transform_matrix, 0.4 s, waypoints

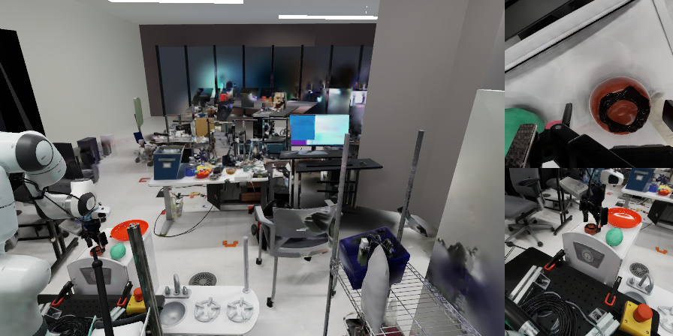R 465 70 24, -3 -1 -100, 42 91 -2, 88. Camera -531 -693 799, 94 4 -34, 5 -100 0
matrix: -0.909 0.416 -0.026 0.465 0.417 0.909 -0.008 0.070 0.020 -0.019 -1.000 0.024; gripper: 0.088

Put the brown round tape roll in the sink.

matrix: -0.908 0.419 -0.006 0.470 0.419 0.908 -0.002 0.072 0.004 -0.005 -1.000 0.014
